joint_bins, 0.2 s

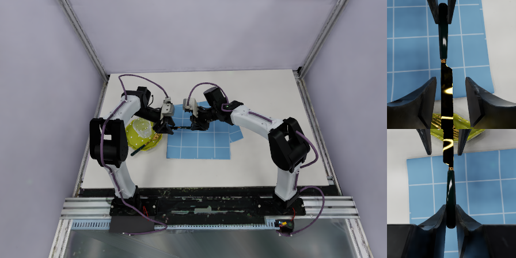R joints 37 110 81 -19 -37 -33, 329 56 125, 6 81 -59, 100 -8 -1, 14. L joints -6 109 81 -65 57 89, 328 147 118, -11 -84 -53, -99 9 6, 41. Camera -162 26 955, 50 3 -87, 0 -100 -3

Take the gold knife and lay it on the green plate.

128 128 128 128 128 128 0 126 128 125 133 128 124 116
